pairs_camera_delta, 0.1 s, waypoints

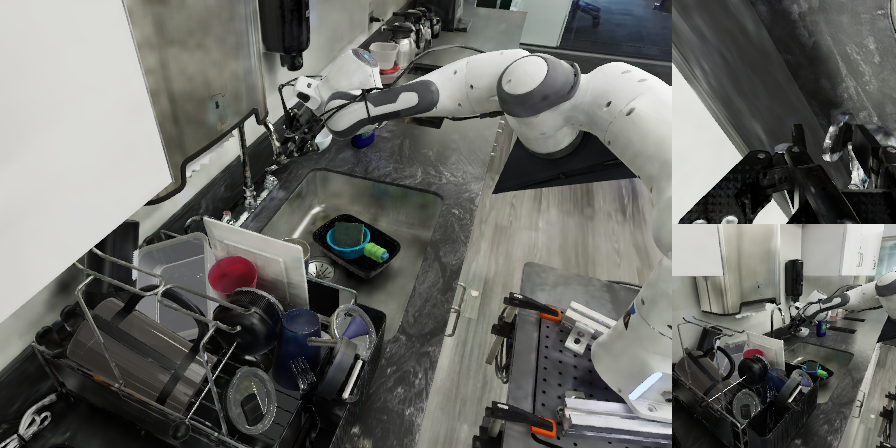R -132 -206 1218, -58 48 66, 45 86 -23, 40. Camera 705, 0 -77 -63

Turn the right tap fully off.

position x=+11 y=+4 z=+0 rotation rx=+0.1 ry=+1.4 rz=+0.5 grip=-1
